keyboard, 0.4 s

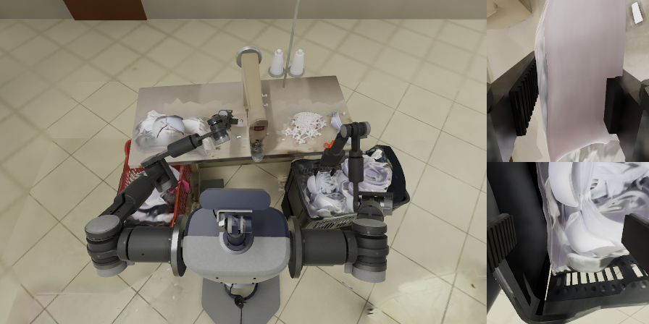R 391 1211 610, -3 100 -8, 100 3 -2, 74. L -71 1074 846, 13 78 61, -11 62 -77, 33. Camera 1200, -1 87 49, 100 1 0

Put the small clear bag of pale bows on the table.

L> d6 f32 w26 i2 e1 j1 x4
